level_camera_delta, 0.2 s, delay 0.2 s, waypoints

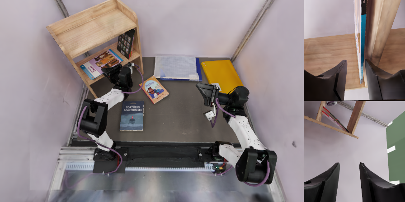R 220 631 429, -96 -1 27, -11 -89 -44, 31. L -294 701 591, -67 10 74, 6 99 -8, 29. Camera 938, -2 88 48, 100 2 0

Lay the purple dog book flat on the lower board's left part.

R500500500500500500501 L498494495462501464501
